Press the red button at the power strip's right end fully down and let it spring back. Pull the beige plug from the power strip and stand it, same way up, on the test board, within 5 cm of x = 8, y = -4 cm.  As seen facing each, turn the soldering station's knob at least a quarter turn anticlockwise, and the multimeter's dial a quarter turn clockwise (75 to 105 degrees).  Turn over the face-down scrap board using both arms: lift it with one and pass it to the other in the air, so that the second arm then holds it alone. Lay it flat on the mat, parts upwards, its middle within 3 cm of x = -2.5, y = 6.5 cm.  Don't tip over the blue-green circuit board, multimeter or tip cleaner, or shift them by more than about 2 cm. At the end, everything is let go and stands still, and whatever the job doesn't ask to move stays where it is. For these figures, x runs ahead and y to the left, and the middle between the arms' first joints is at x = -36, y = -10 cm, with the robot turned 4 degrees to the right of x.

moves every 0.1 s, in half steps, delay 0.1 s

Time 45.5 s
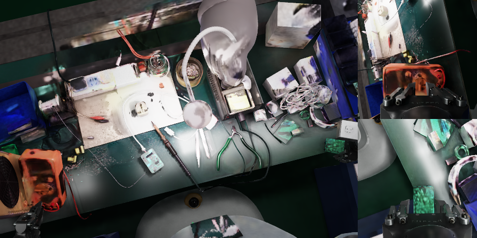C579 R613775282500600500521500598051e655651219 L410745246500579561496561421022e401595188

R501500504500500500460
R502500502500500500460
R500500500500500500460
R500498500500500500460
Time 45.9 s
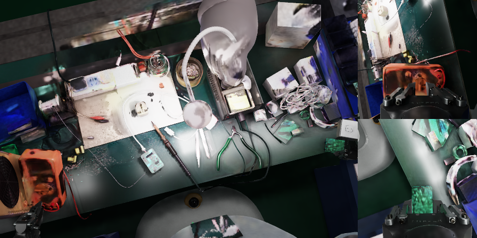C579 R613775283500600500521500598040e655651219 L410745246500579561496561421022e401595188

R500498500500500500460
R500474500
R500448500
R487432501501498504490
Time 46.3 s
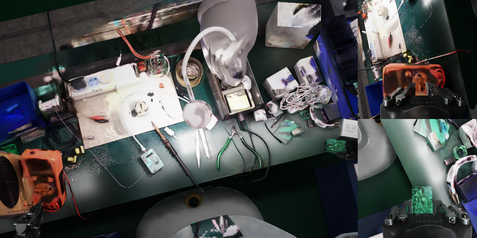C579 R613772283500600500521500598040e655651217 L410745246500579561496561421022e401595188

R475430501502496511490
R473438500503496513490
R457452501504494521490
R437464497504490529490
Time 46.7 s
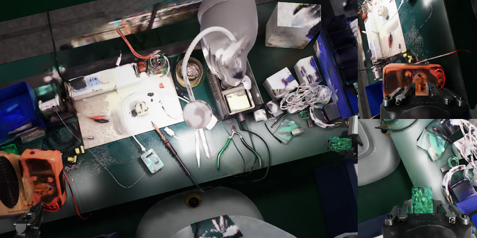C579 R608760282491600500518501598040e654651208 L410745246500579561496561421022e401595188

R457478499504492521490
R458478497502492521490 L514498501507506495500
R442472496502490527490 L526496502512512492500
R460478498502494521490 L517500497508506493500
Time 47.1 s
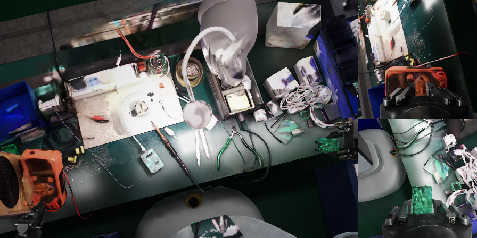C579 R597754281473596500510503599040e654653204 L412744246504577564495564423022e401596188

R458480495502494521490 L523498499512510492511
R442476494502490527490 L541492501519518488511
R456482495502492521490 L529498498514512491508
R456484495500494520490 L525498497514512491510
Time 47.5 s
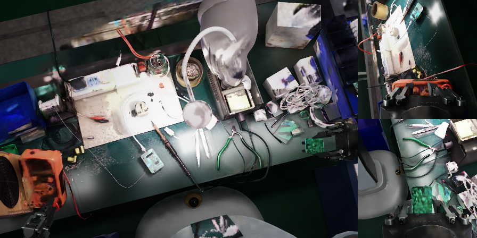C579 R586749281457590500504502600040e653654202 L419743247516569570493572431031e397601187

R440482491501492525490 L537494500517516487509
R447484491501492523490 L529498498515514489506
R442486492500492520490 L529498500514514491509
R435484490499492522490 L535498499517516489508
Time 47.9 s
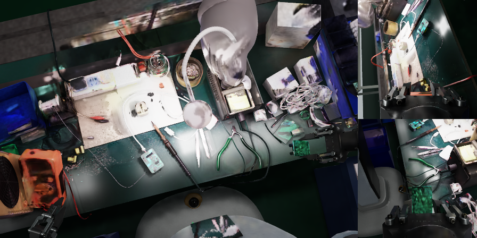C579 R575746279443582497498502600040e653656203 L426741247528559576491580441041e393607186

R431484489499490524490 L537496500517514489506
R433486488497492522490 L536498502515514489508
R431490487498492520490e505510534 L540498502515516489507
R430490485497490522490e504508538 L542498505517516489505
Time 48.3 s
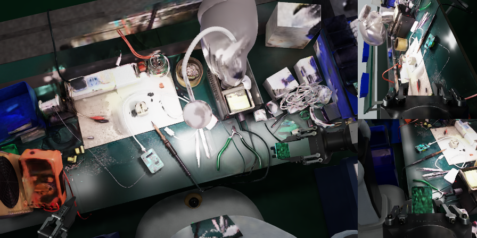C579 R561743277431572493492502600040e654656208 L435740248542547578492587451050e389615184

R455492490499494514490 L523498505509508494500
R457496491499496512490 L527498506509508494506
R439492489499494516490 L541496509516514491505
R428492483496492518490 L551496511519516488500
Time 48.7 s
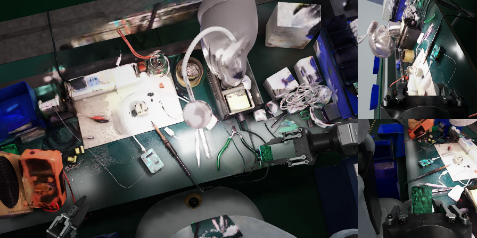C579 R550741275423563489488502599040e655657215 L442739248551537577493591460056e386622183

R457496489497494512490 L527498508511508494500
R456496485497494512490 L530498511511508494505
R439494487497494514490 L547496512514514491505
R428494481496492518490 L558496516517516487500
